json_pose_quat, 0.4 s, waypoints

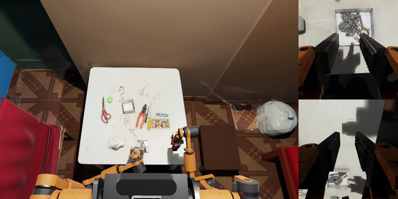R 316 -180 144, 0 0 -100, -100 -9 0, 23. L 305 49 99, 30 -3 -95, -6 -100 1, 31. Camera 29 6 1496, 42 -2 -91, 0 -100 2
{"right": {"position": [0.316, -0.180, 0.144], "rotation": [0.000, 0.737, -0.675, 0.000], "gripper": 0.023}, "left": {"position": [0.305, 0.049, 0.099], "rotation": [0.010, 0.988, -0.028, 0.155], "gripper": 0.031}}

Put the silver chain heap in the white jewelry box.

{"right": {"position": [0.317, -0.180, 0.144], "gripper": 0.025}, "left": {"position": [0.322, 0.043, 0.031], "rotation": [0.005, 0.999, -0.035, 0.001]}}
